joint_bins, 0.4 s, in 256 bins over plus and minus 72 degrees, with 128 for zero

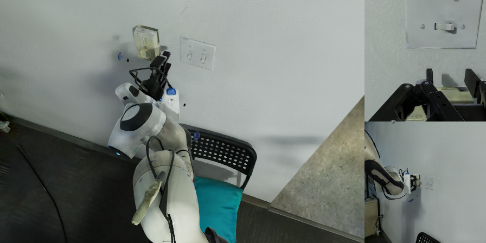R joints 0 18 27 -105 -136 135 46, 764 258 477, 100 -6 -1, -1 0 -100, 48. Camera 132 20 1243, 48 14 -86, 29 -96 0

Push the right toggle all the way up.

123 127 125 129 120 135 134 138
